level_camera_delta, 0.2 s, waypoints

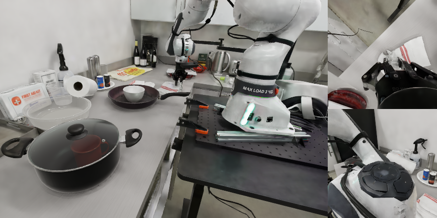R 135 375 1155, -1 100 -1, -85 -1 -52, 36. Camera 432, 3 46 89, 100 -7 0

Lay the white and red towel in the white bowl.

R495464492500500500464
